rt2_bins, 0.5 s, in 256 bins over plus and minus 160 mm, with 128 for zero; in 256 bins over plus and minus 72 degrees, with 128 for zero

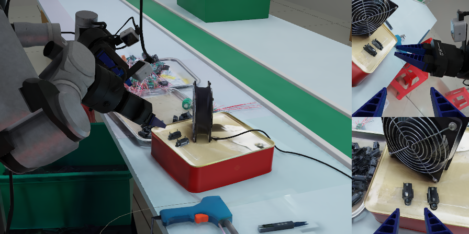R 386 -34 115, 79 25 -56, 31 -95 0, 30. L 347 137 175, 20 -97 -16, -62 -25 75, 52. Camera 61 -1053 603, 31 86 -41, 94 -34 0

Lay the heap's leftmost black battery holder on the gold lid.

0 119 124 134 128 128 128 179 128 128 128 128 128 128 124
